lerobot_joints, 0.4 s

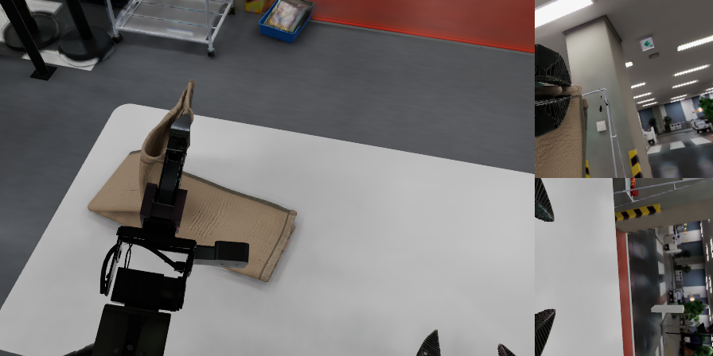R joints 33 0 3 -127 -3 14 2, 418 -192 110, 96 8 -28, 6 -100 -7, 93. L joints -9 47 -43 -117 -75 58 -3, 554 292 302, 97 13 20, 16 27 -95, 10. Camera 134 49 831, 55 15 -82, 26 -97 0
{"right_j1.pos": 33.3, "right_j2.pos": 0.5, "right_j3.pos": 3.0, "right_j4.pos": -126.5, "right_j5.pos": -2.6, "right_j6.pos": 14.0, "right_j7.pos": 1.5, "right_grip.pos": 100, "left_j1.pos": -8.8, "left_j2.pos": 46.8, "left_j3.pos": -42.7, "left_j4.pos": -117.4, "left_j5.pos": -75.2, "left_j6.pos": 58.4, "left_j7.pos": -2.8, "left_grip.pos": 10}

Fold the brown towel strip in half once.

{"right_j1.pos": 33.3, "right_j2.pos": 0.5, "right_j3.pos": 3.0, "right_j4.pos": -126.5, "right_j5.pos": -2.6, "right_j6.pos": 14.0, "right_j7.pos": 1.5, "right_grip.pos": 100, "left_j1.pos": -9.1, "left_j2.pos": 39.7, "left_j3.pos": -47.3, "left_j4.pos": -109.0, "left_j5.pos": -79.3, "left_j6.pos": 59.4, "left_j7.pos": 1.2, "left_grip.pos": 0}
